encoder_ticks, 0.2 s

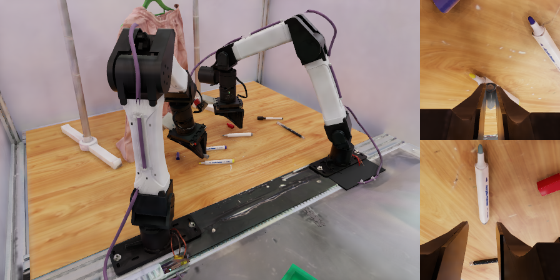R joints 33 118 93 -67 0 -31, 305 -126 55, -4 -1 -100, 90 -44 -4, 31. L joints -38 95 57 -36 3 -69, 228 69 37, 16 -22 -96, 48 -84 27, 11. Camera -422 409 532, 74 -43 -52, -50 -86 0
2424,3389,3103,1290,2044,1699,31,1612,3134,2693,1642,2087,1268,11

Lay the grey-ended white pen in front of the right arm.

2440,3400,3117,1311,2056,1721,31,1626,3083,2662,1708,2124,1254,0
